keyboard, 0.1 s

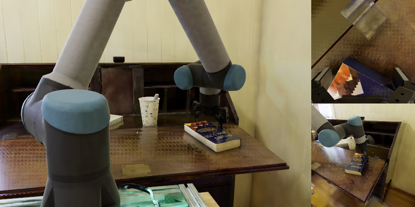R 212 273 983, 7 96 27, 83 9 -54, 85. Camera 280, 0 18 98, 100 0 0

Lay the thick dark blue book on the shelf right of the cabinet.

> f1 s6
